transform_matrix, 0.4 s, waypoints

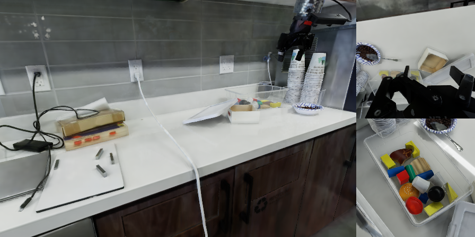R 550 -135 289, 24 -3 -97, 15 99 1, 88. Camera 43 627 329, 85 -42 -32, -45 -89 -4
matrix: -0.958 0.153 0.242 0.550 0.151 0.988 -0.028 -0.135 -0.243 0.010 -0.970 0.289; gripper: 0.088

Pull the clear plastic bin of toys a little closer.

matrix: -0.948 0.178 0.265 0.679 0.172 0.984 -0.045 -0.235 -0.269 0.003 -0.963 0.241
